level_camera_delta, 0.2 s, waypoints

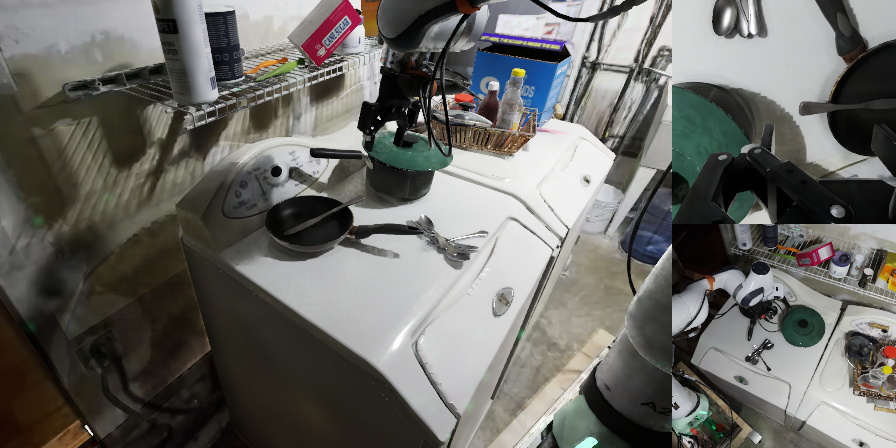R 108 354 779, -12 99 0, -83 -10 -55, 79. Camera 548, 1 58 81, 100 -2 0

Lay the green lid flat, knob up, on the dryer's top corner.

R519496539499498495499
